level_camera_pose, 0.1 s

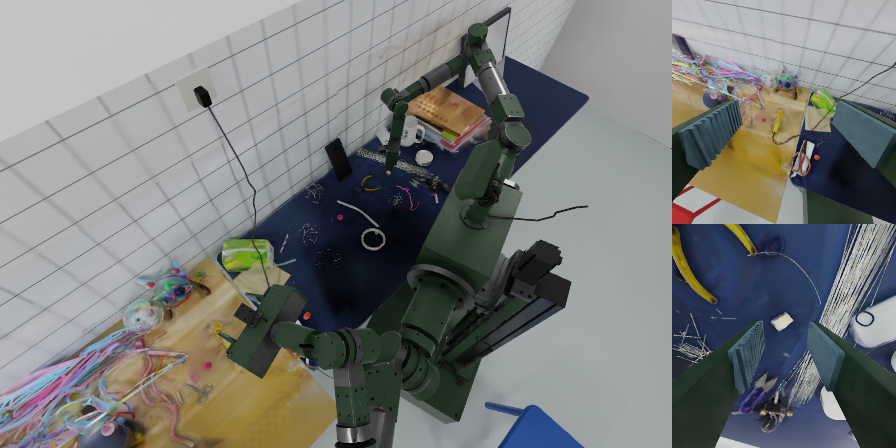R 219 1103 978, 0 100 0, 20 0 98, 39. L -201 717 224, -67 64 38, 47 -3 88, 86. Camera 1162, 0 85 53, 100 0 0
R555776494500600500520500598039 L450679306433564538547497588086

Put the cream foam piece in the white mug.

R555778494500600500514500599038
